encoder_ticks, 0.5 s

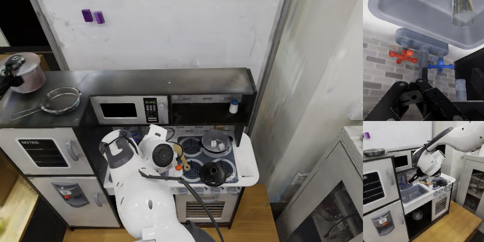R joints -5 35 16 -99 62 174 -82, 800 84 114, 67 29 -68, -41 91 -1, 61. Camera 148 -32 940, 68 -6 -73, -10 -100 -1
1993,2442,2228,920,2757,4030,1115,61

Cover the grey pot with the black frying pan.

1695,2299,2297,735,2992,3879,754,57
